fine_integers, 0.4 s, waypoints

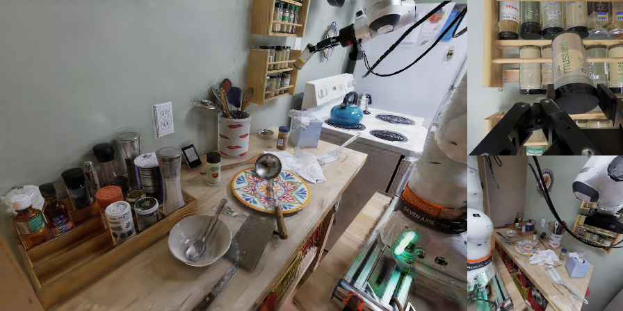R 565 -365 434, 90 13 -41, -15 99 0, 50. Camera 28 646 459, 62 -63 -46, -69 -72 5
56473,-36522,43382,-1474,19862,949,4974

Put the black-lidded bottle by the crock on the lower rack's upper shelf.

59087,-46011,48975,351,19271,790,1000
